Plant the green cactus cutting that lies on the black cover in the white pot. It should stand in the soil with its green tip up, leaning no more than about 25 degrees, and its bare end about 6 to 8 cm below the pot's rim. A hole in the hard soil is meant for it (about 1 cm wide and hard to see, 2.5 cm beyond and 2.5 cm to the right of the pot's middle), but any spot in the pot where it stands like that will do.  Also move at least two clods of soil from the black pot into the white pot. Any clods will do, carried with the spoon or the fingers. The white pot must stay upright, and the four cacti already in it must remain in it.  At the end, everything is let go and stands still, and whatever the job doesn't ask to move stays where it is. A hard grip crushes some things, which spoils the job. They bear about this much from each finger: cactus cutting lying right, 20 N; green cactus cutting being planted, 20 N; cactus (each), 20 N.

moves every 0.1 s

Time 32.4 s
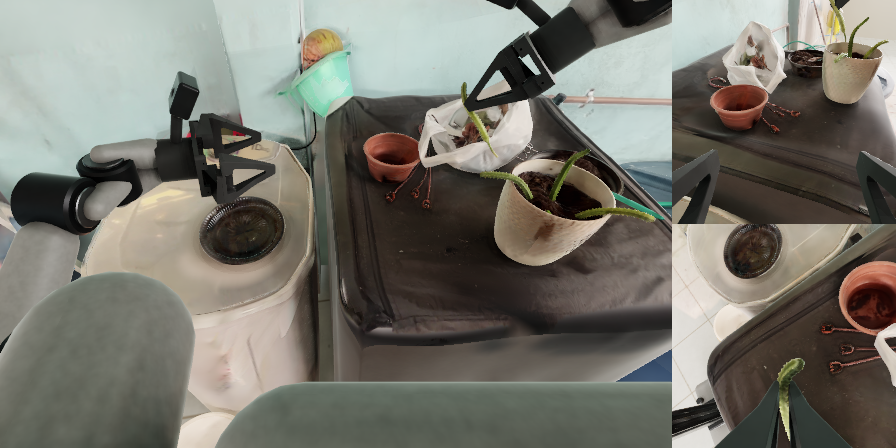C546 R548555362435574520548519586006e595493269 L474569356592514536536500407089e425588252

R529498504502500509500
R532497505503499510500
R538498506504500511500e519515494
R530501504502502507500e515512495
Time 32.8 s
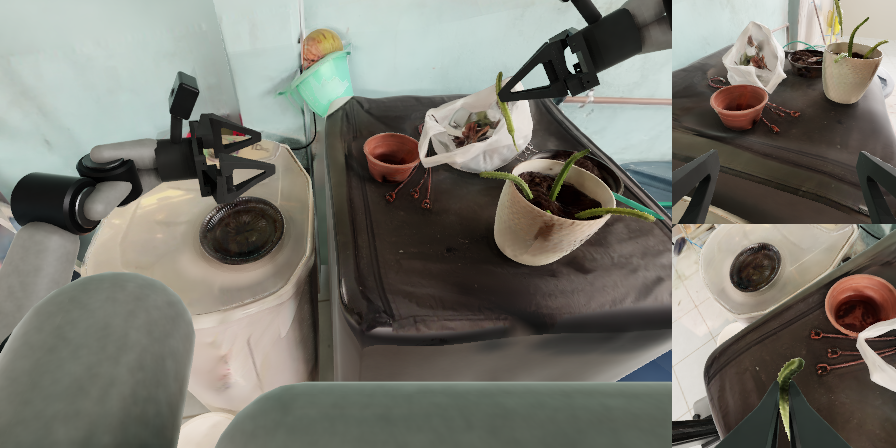C546 R559552364426563523544520587006e601497266 L474569356592514536536500407089e425588252

R529503503502501507500
R531502503503499509500
R538501505503500511500
R532503504501502507500
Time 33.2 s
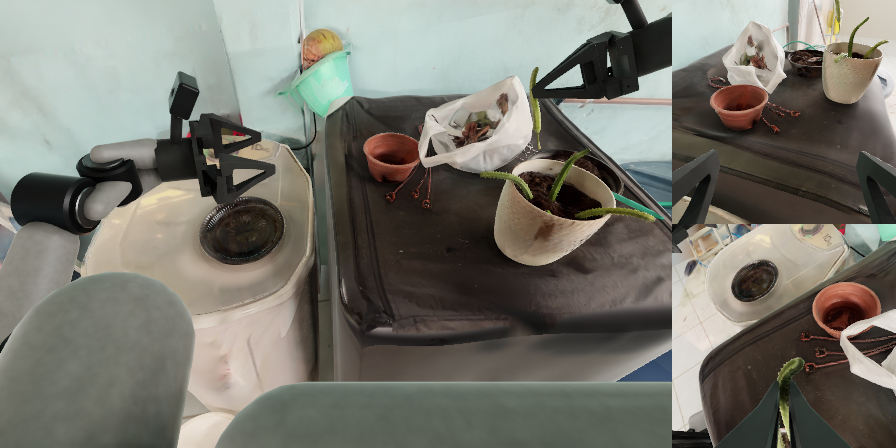C546 R572552366419553525542521589006e605502266 L474569356592514536536500407089e425588252

R528503498502501508500
R527500494504498511500
R534500493504499512500
R538509489503500511500
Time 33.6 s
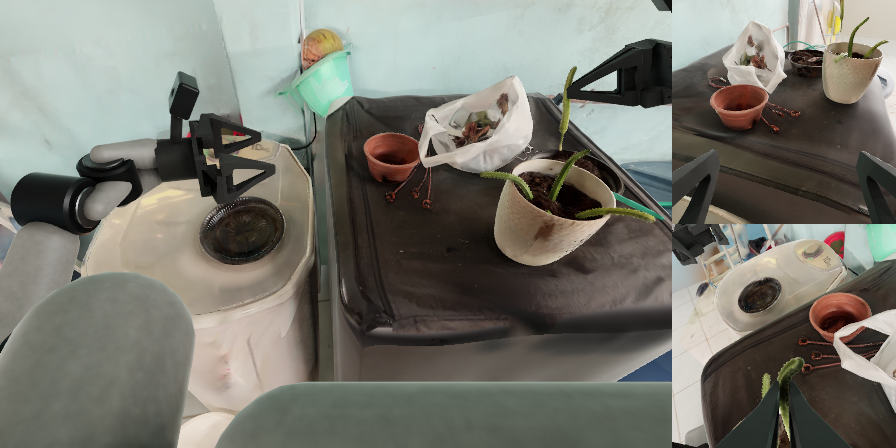C546 R582551364412540526536521591006e608506265 L474569356592514536536500407089e425588252

R529511487503499510500
R522512488502499508500
R516509491502500506500
R509509496501500503500
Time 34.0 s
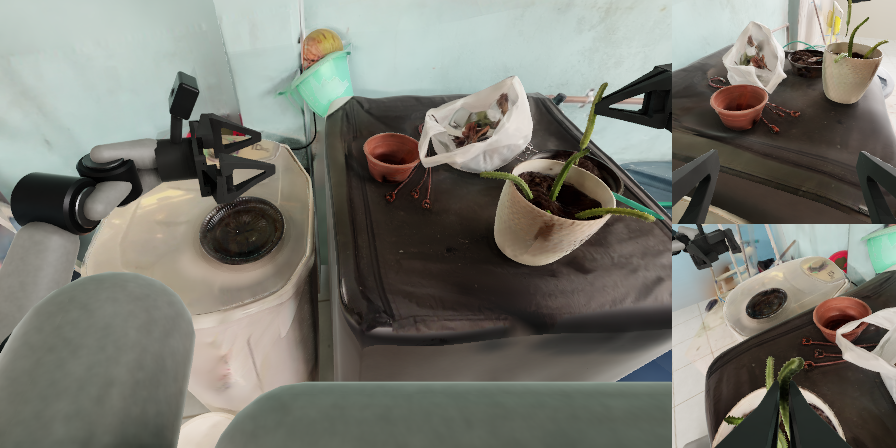C546 R590555360408530526533520592006e610510265 L474569356592514536536500407089e425588252

R504511498
R501512500
R500511500e505507500
R500510500e505507500
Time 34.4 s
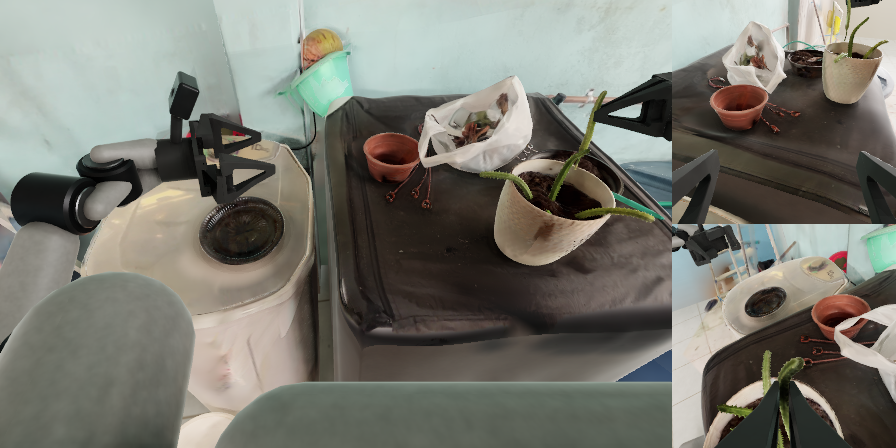C546 R591557360408529525531519593006e611512265 L474569356592514536536500407089e425588252

R501512498
R504515498
R503513499
R502508500
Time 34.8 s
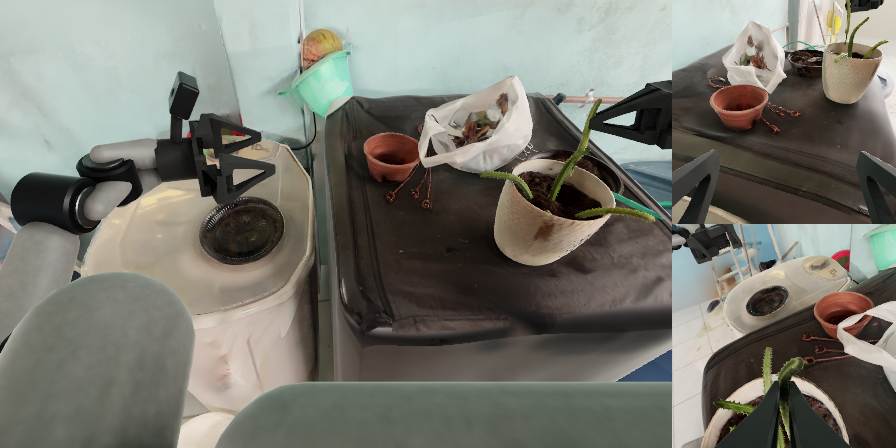C546 R591560360408529525531520593006e612513265 L474569356592514536536500407089e425588252

R502506500
R501505500
R501505500
R501504500
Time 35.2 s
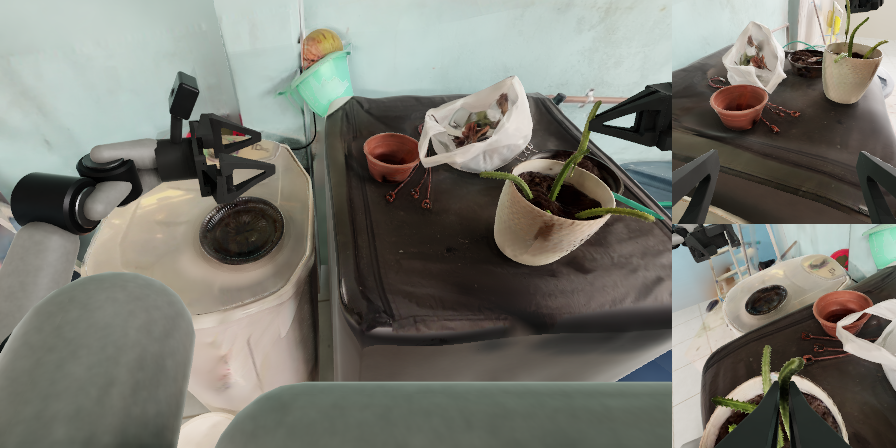C546 R591561360408529525532520593006e612514265 L474569356592514536536500407089e425588252

R500503500
hold
hold
hold
R502504500501500503500
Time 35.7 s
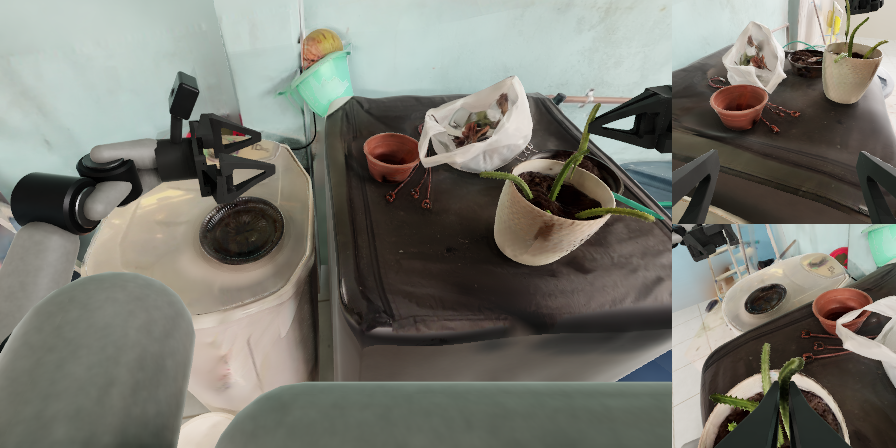C546 R591562360408529526532520592006e612514266 L474569356592514536536500407089e425588252

R503508500502500506500
R504510499502500507500
R501508500503499506500
R499505502502499504500
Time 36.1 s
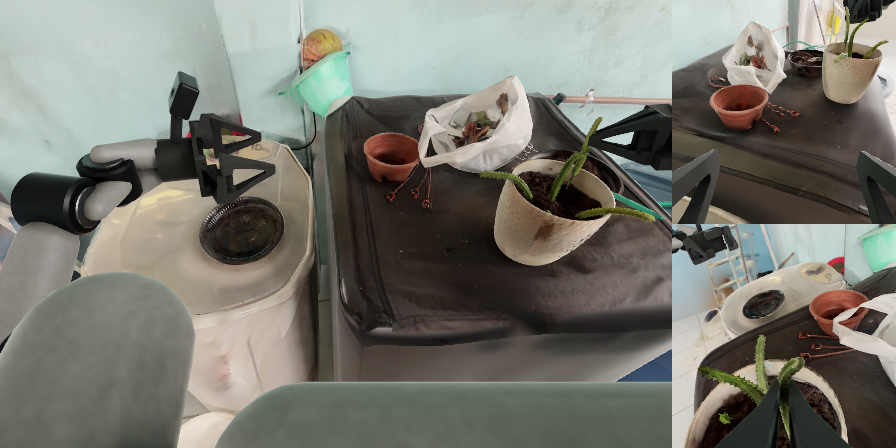C546 R594567359407523528532520592006e613518267 L474569356592514536536500407089e425588252

R498507501501499503500
R497508501
R498510501
R498514500
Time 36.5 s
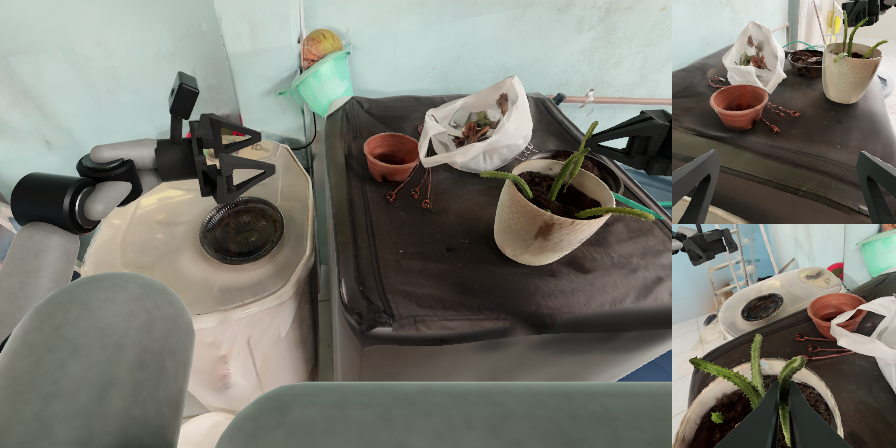C546 R594569360406520528531518593006e613520269 L474569356592514536536500407089e425588252

R499516499
R499518498
R499517496497499500500
R499519495496499499500
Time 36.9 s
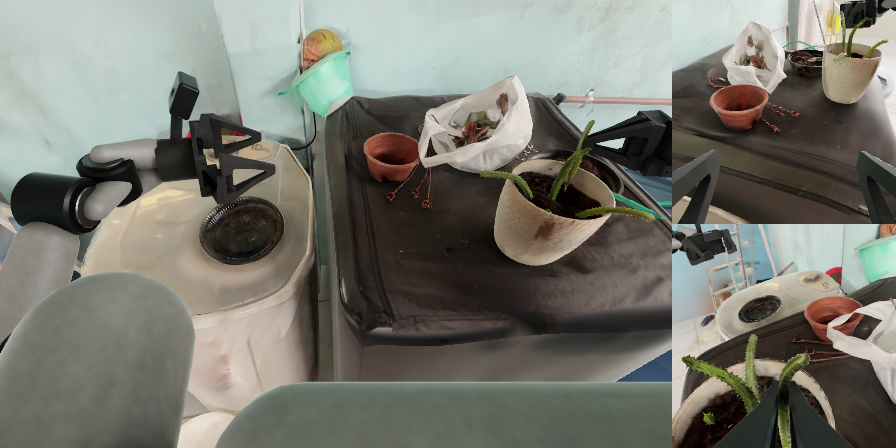C546 R594570361406518528531516594007e613522270 L474569356592514536536500407089e425588252

R500521494496499499500
R499521495496499500500e504511500
R499522495496499500500e504511500
R500523492495499500500
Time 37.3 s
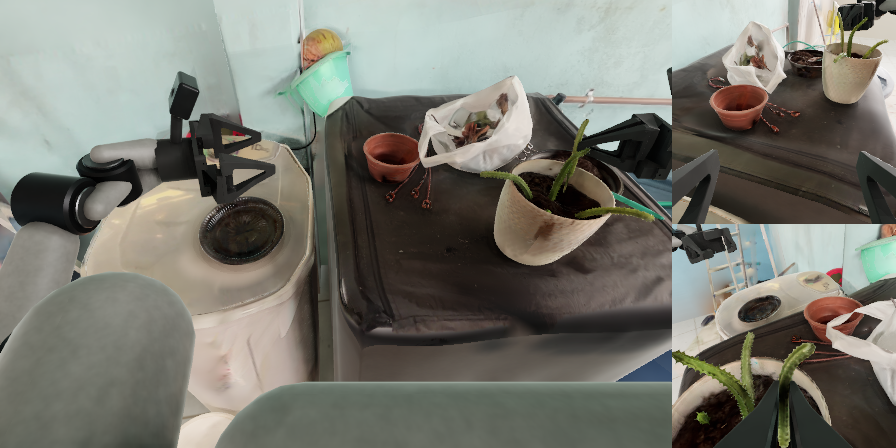C546 R593571362406517528530515594006e614524271 L474569356592514536536500407089e425588252

R501521492494500499500
R502520491494500499500
R501520491494500499500
R501520491494500499500
R500520492494499499500
R500520492494499499500
R501520491494500499500
R501520491494500499500
R501520491494500499500
R500520492494499499500
R500520492494499499500
R501520491495500499500
R501520491495500499500
R500500500500500500500
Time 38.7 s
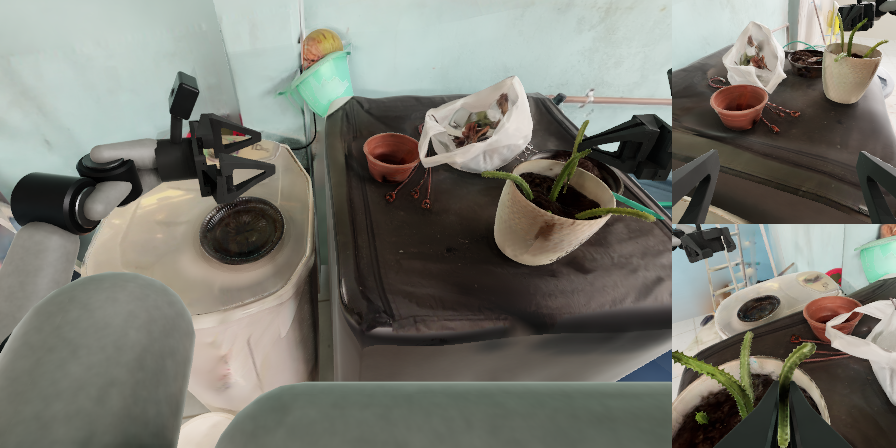C546 R594571362406517528531514594006e614525271 L474569356592514536536500407089e425588252

R500500500
hold
R501502499
R500497499
R500492498500500500500
R497493497504499501500
R497495495508499501500
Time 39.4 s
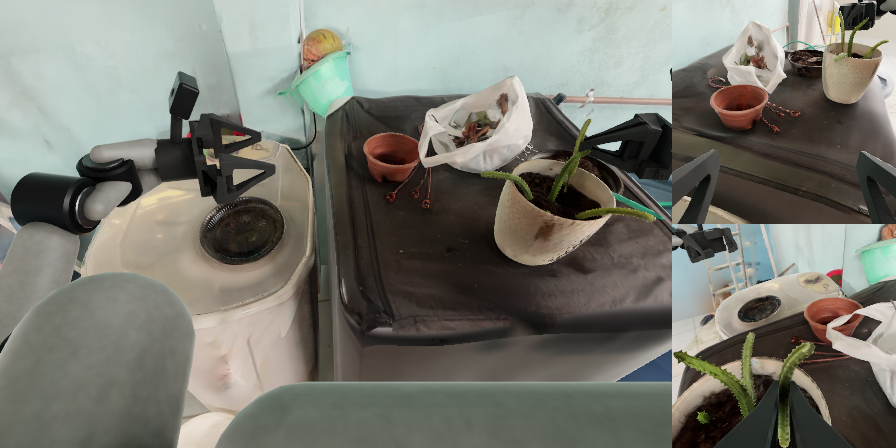C546 R593570361405517528530512595006e614524270 L474569356592514536536500407089e425588252

R496497496508499502500
R497499497504500502500
R499498499
R500497500
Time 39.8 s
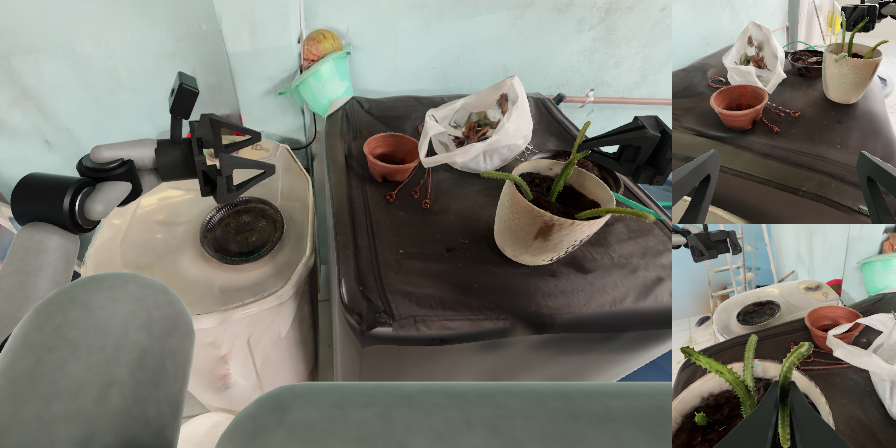C546 R592571360405514528529507595006e614525269 L474569356592514536536500407089e425588252

R500497500
R500496500
R500496501
R500496501
R500497500
R500497500
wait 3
R499499499
R498498498
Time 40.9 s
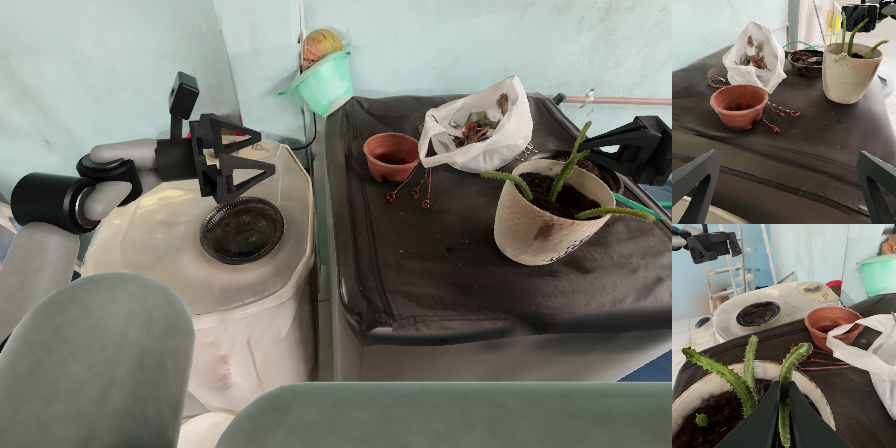C546 R592571360405513528530508595006e615525269 L474569356592514536536500407089e425588252

R498498498
R499498498
R500500499
R500503500
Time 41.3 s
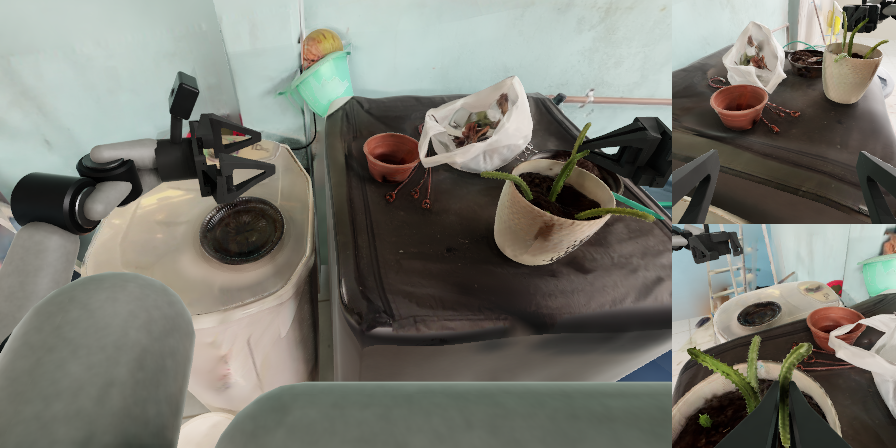C546 R592571359405513528529507595006e615525269 L474569356592514536536500407089e425588252

R500505500
R499507500
R500506500
R499503501
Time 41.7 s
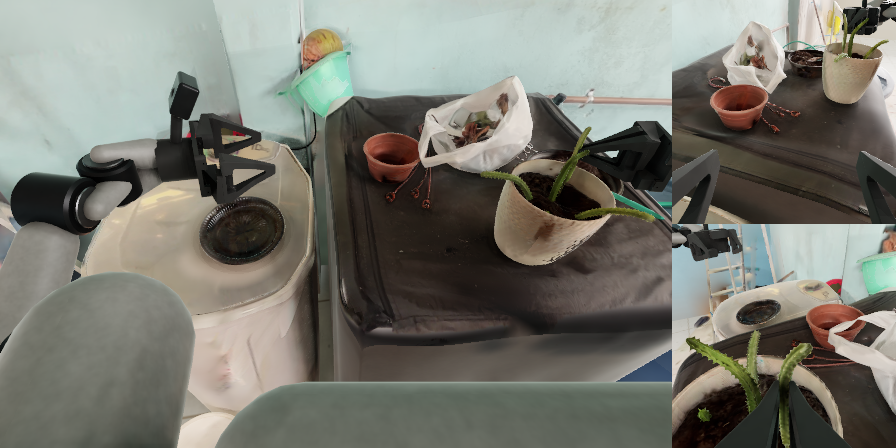C546 R592572359405513529530507595006e615525269 L474569356592514536536500407089e425588252

R498501501
R498501501
R498501501
hold
hold
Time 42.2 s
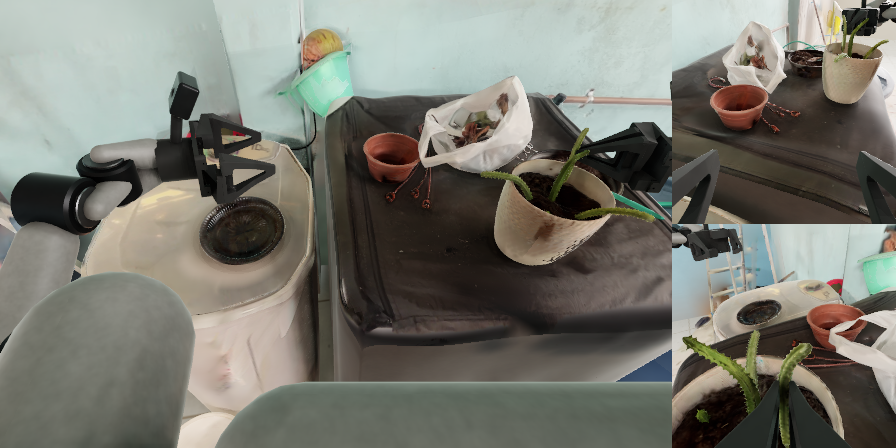C546 R592573359405513529530507595006e615526269 L474569356592514536536500407089e425588252

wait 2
R500502500
R501505500
R501507500
R500506500
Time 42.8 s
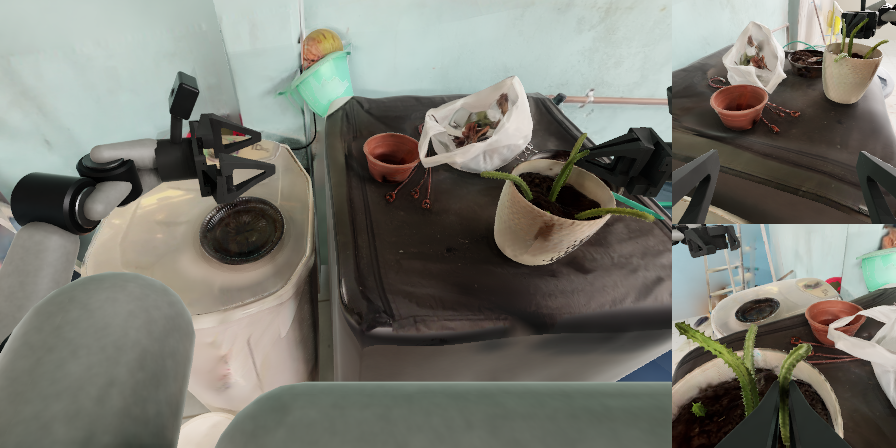C546 R592575360405513529530507595006e615527270 L474569356592514536536500407089e425588252

R500503500
R500503499
R500504499
R500503499
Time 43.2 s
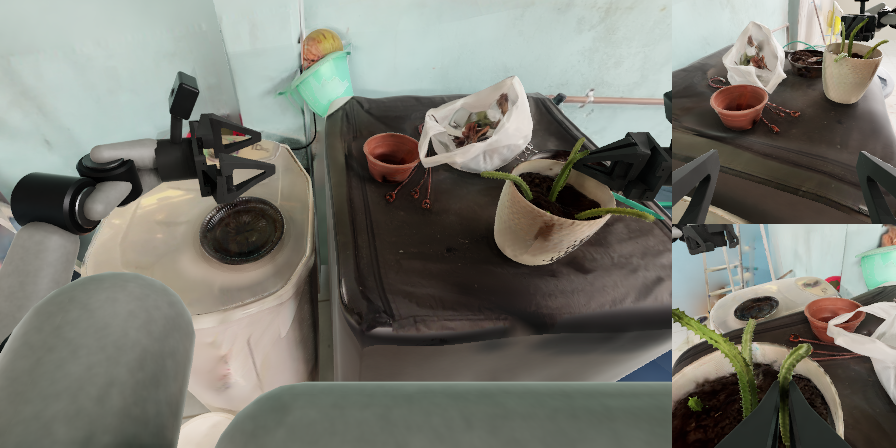C546 R593577360405513529531507595006e615528270 L474569356592514536536500407089e425588252

hold
hold
R500498499
hold
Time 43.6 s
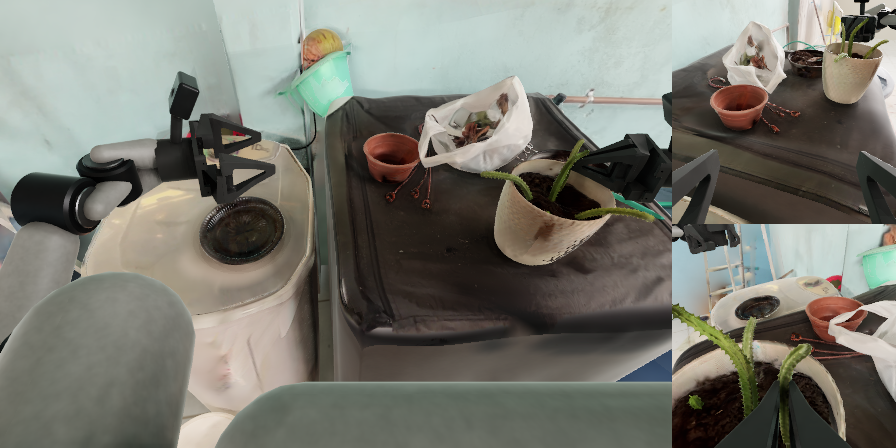C546 R592577359405513529530507595006e615529270 L474569356592514536536500407089e425588252

hold
hold
R500499500500500500512
R500499500500500500512
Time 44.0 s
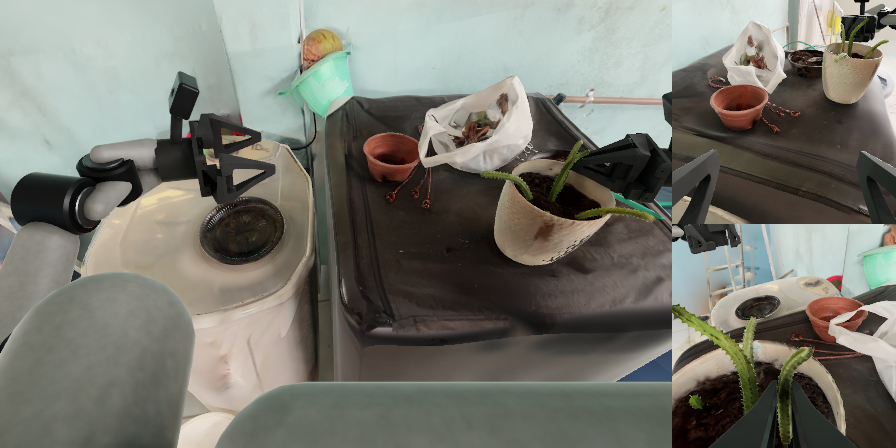C546 R592577359405513529530507595012e615529270 L474569356592514536536500407089e425588252

R500499500500500500509
hold
hold
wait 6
R514497497
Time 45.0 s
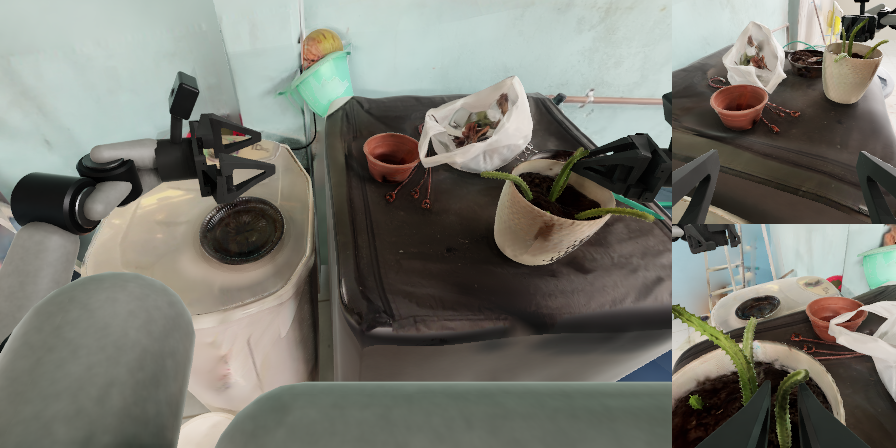C546 R593577359405513528529507595017e615528270 L474569356592514536536500407089e425588252

R528495493499500499500
R531495502495505493500
R525496511492508488500
R516492520493509485500
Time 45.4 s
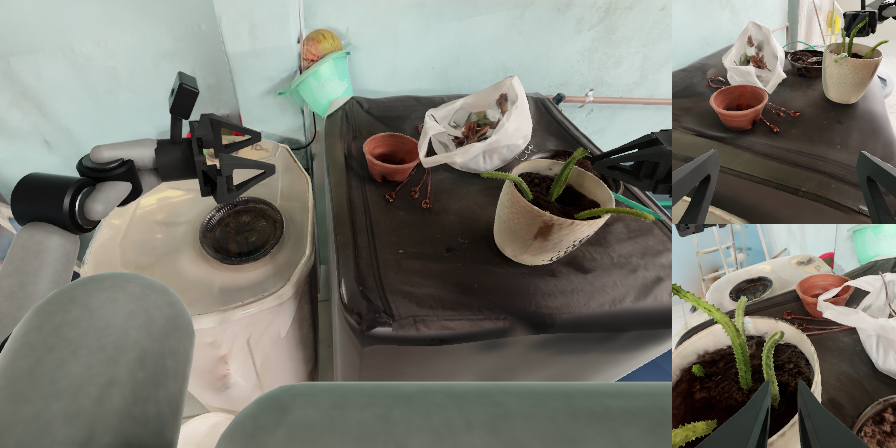C546 R603577361409526532536510593017e614526271 L474569356592514536536500407089e425588252

R511491523493510485500
R506495523492509485500
R504496523492508485500
R505495523493509485500e495488504
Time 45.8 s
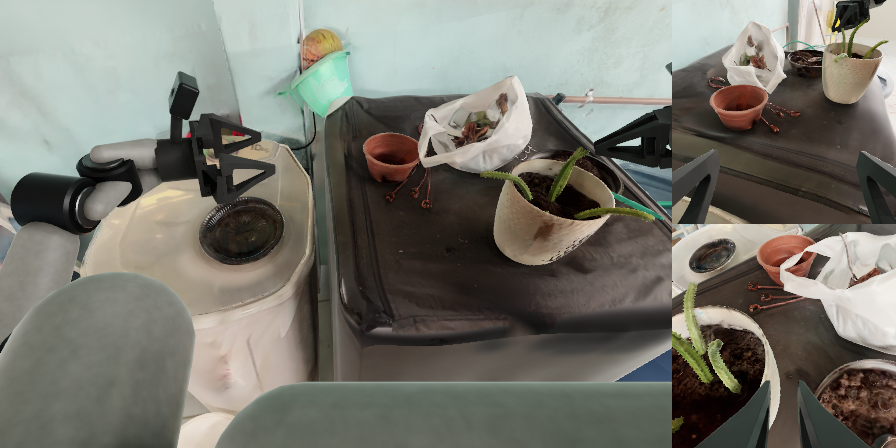C546 R607576369422549538550512586017e612520272 L474569356592514536536500407089e425588252

R506495523493509485500e495489505
R505498521493509486500
R504501521492509486500
R502506521493508485509
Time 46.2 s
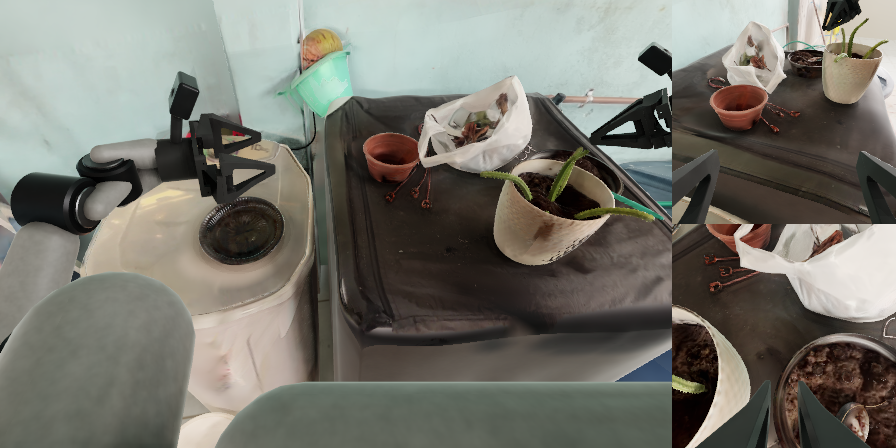C546 R609577377438568541562510578019e609517276 L474569356592514536536500407089e425588252

R501512520493508485509
R500524516492508486505
R498529512493507488500
R497526508494505490500
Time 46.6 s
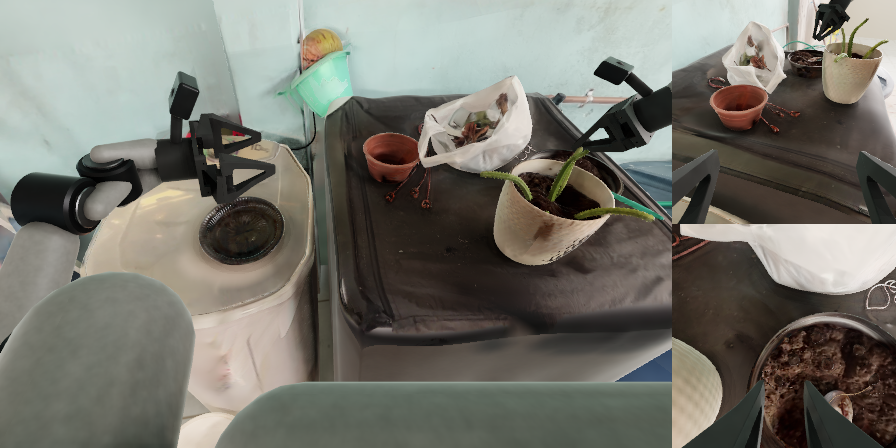C546 R610586383456581538571506570025e604517282 L474569356592514536536500407089e425588252

R499521506496504492500
R501518505497504494500
R501516503497503495500
R501515501497503496500
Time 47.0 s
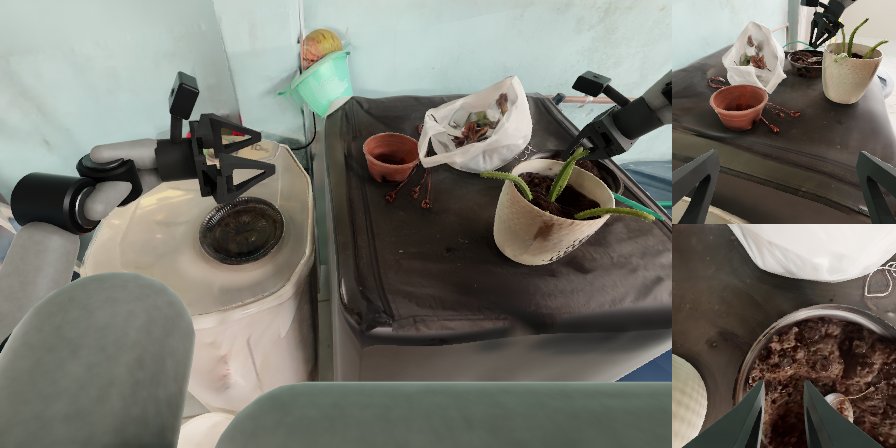C546 R609592385463585537574503567025e602519286 L474569356592514536536500407089e425588252

R500512501498502496500
R501510501498502496500
R501510501498502497500
R501510501498502497500
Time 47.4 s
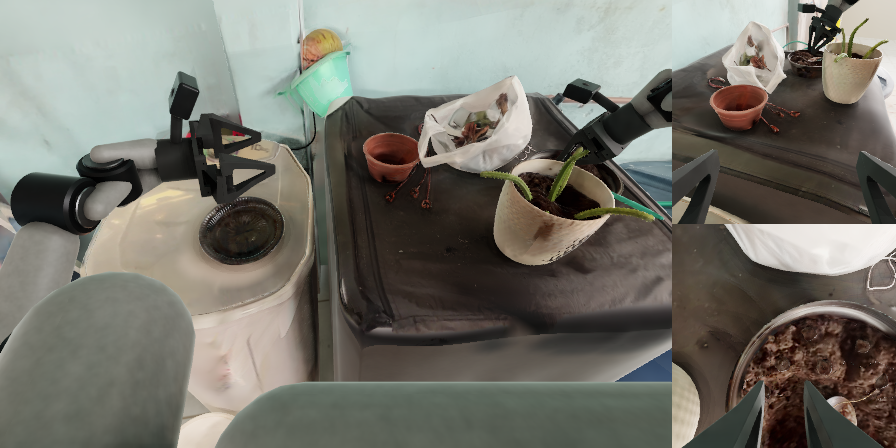C546 R609595385467587536576502565025e600520288 L474569356592514536536500407089e425588252

R501510500498502497500
R501507500499501497500
R501504500
R502503499
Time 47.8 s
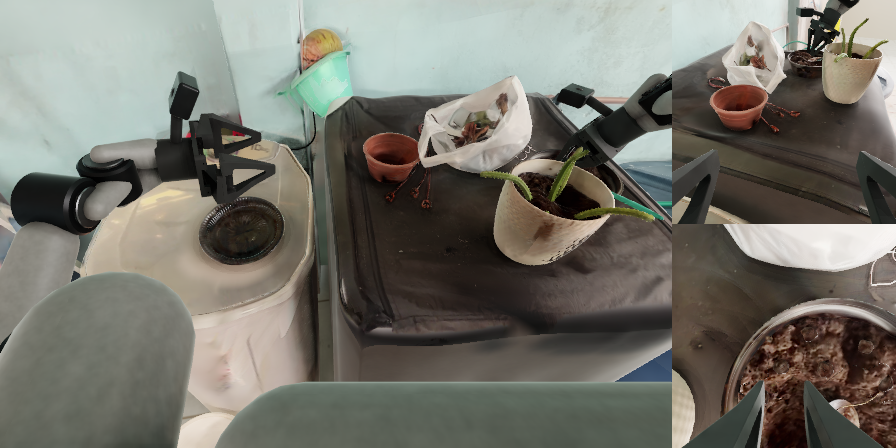C546 R609597386469588535576501565025e599521289 L474569356592514536536500407089e425588252

R502502499
R502502499
R501502499
R501502499
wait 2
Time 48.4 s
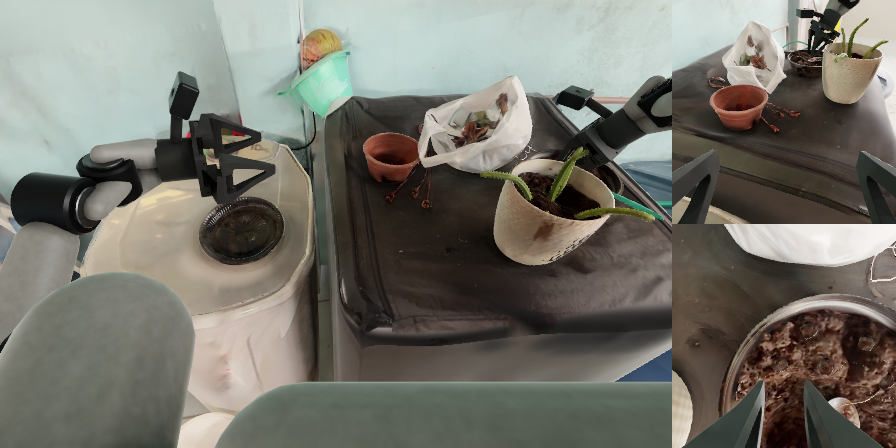C546 R609598386470589535576500564025e599521289 L474569356592514536536500407089e425588252

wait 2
R498506500
R497511500
R495514500
R496508500
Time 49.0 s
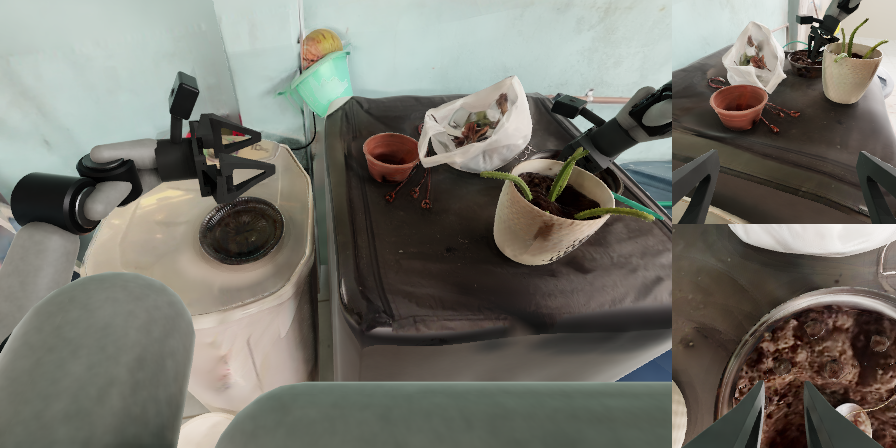C546 R609602385471589534577500564025e599523290 L474569356592514536536500407089e425588252

R497504502
R498503504
R497504504
R496505504
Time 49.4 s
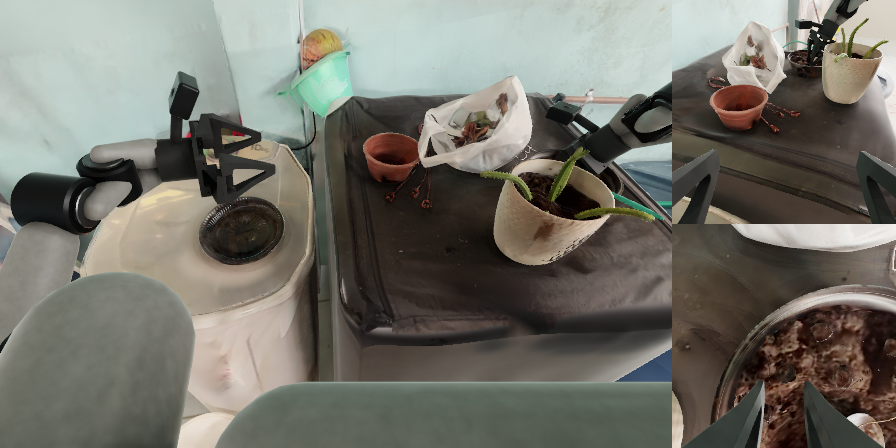C546 R608605385471590534577501564025e599525291 L474569356592514536536500407089e425588252

R497503505
R498503505
R498501504501500501482
R499498503501500501482
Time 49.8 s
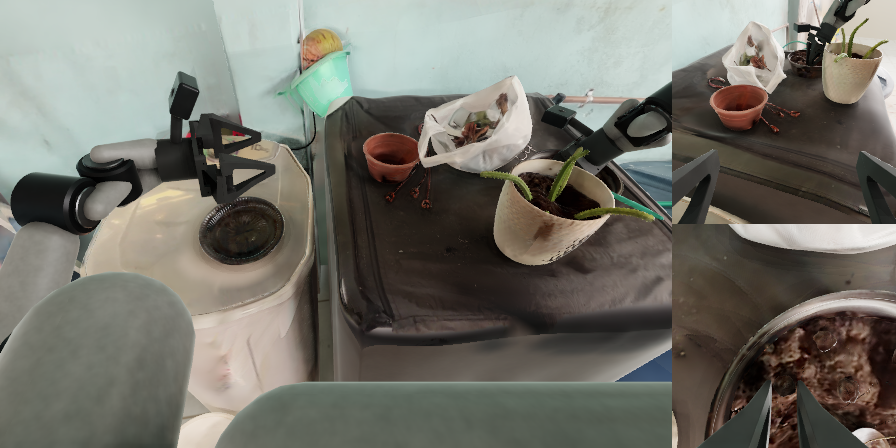C546 R607607386471589534577501564013e598526292 L474569356592514536536500407089e425588252

R499496502501500501491
R500497502
R500497502
R499497502
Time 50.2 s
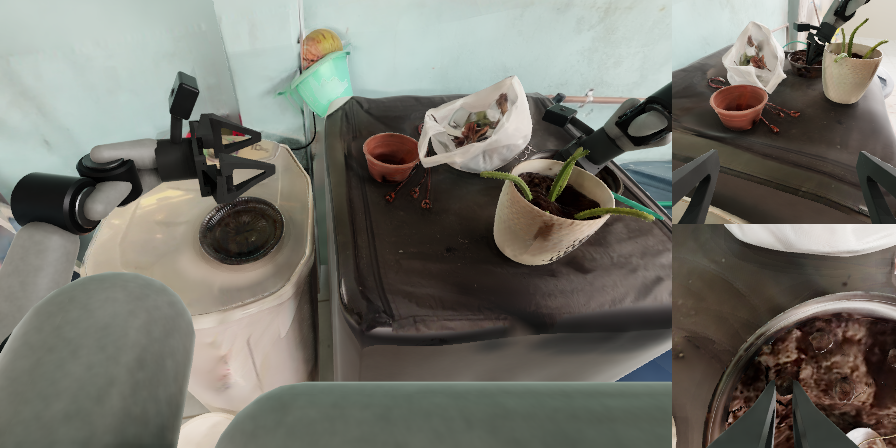C546 R608607387471589534577501564010e598526292 L474569356592514536536500407089e425588252

R499497501500500500504
R499497501
R499497501
R499498501
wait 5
R503477497
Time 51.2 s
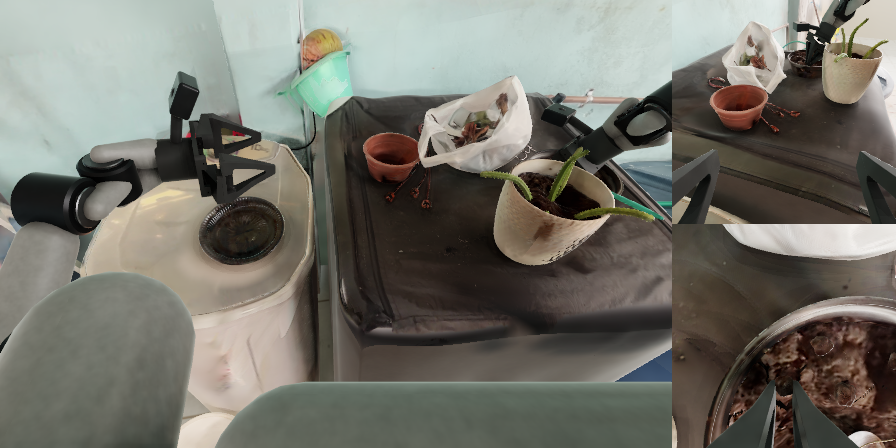C546 R607606387470589534577501564010e598525291 L474569356592514536536500407089e425588252

R505455495
R507437495
R511435494
R509445482499500499500
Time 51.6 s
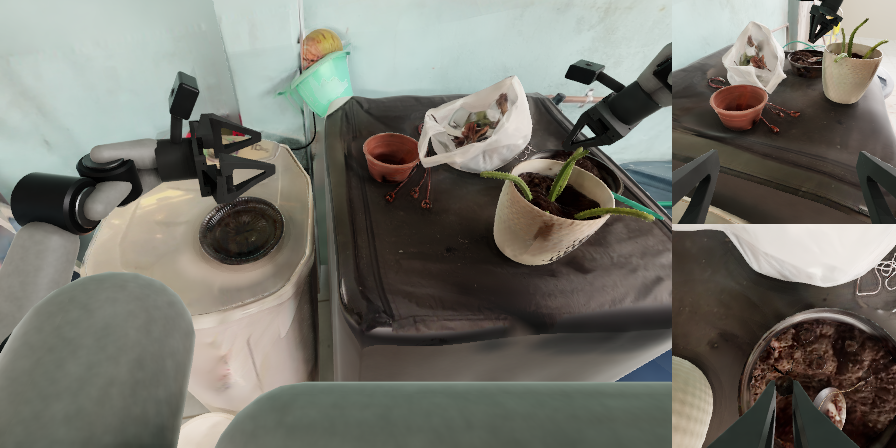C546 R608585385471589534576500565010e599515286 L474569356592514536536500407089e425588252

R506452472498499498500
R502470465497499497500
R501483463497500497500
R499493462497500497500e514487467
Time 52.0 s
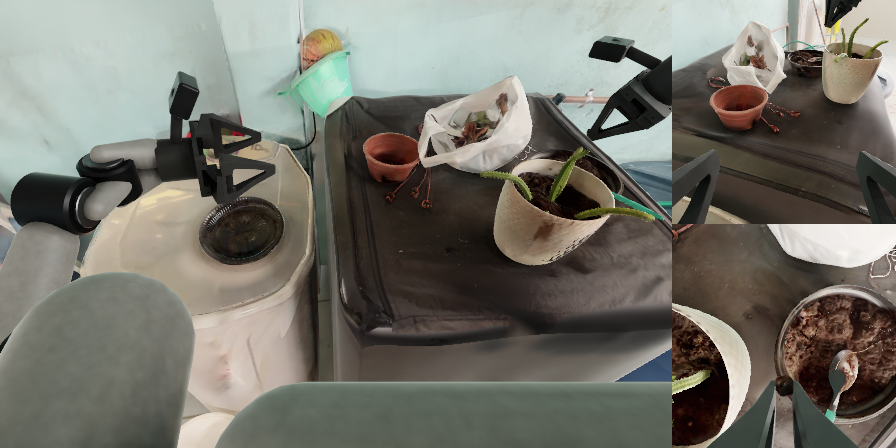C546 R607575372473592529574501567010e603505274 L474569356592514536536500407089e425588252

R496498462498500498500e514490467
R493499464
R491499464499501499500
R487504466
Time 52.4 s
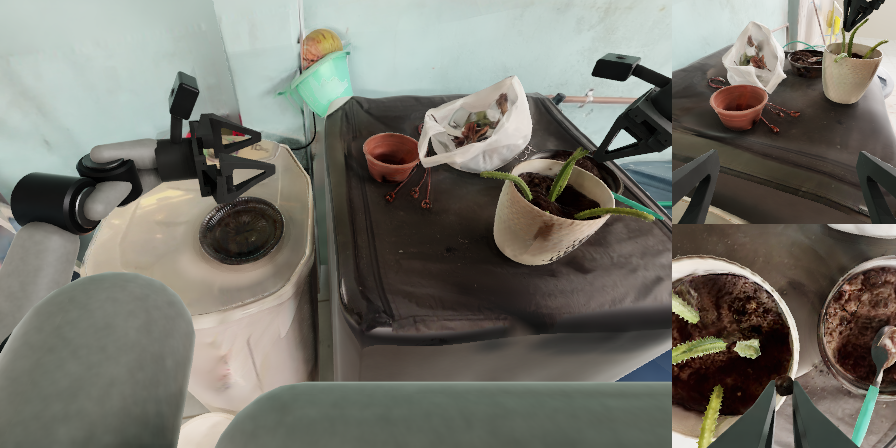C546 R602575358474593527573501568010e607502263 L474569356592514536536500407089e425588252

R484506470
R485508473
R492505481
R496509490
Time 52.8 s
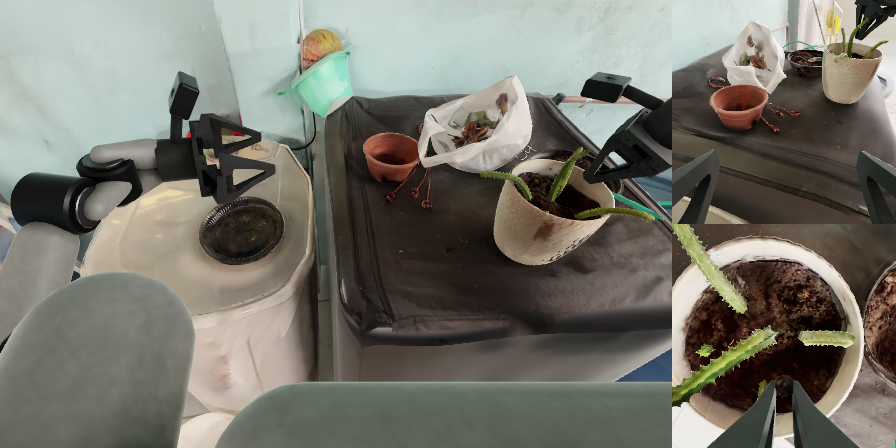C546 R595578350474593527573500568010e608501256 L474569356592514536536500407089e425588252

R496513495
R495516494
R495516495
R495513496
